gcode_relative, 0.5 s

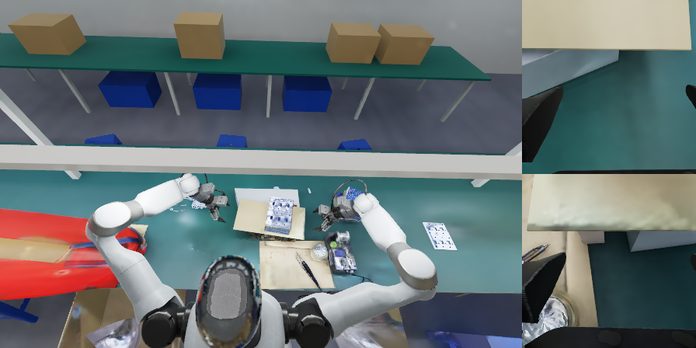R 475 -345 163, 12 61 -78, 99 -15 3, 98. L 508 105 162, -4 -53 -84, -99 11 -2, 98. Camera -77 -52 1220, 63 -1 -77, 1 -100 2

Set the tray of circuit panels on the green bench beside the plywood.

T1 G91 G1 X2.0 Y-0.1 Z-1.4 A-0.4 B0.3 C1.1 S98.4
T2 G91 G1 X0.3 Y-3.5 Z-2.5 A0.3 B0.1 C-0.4 S98.4
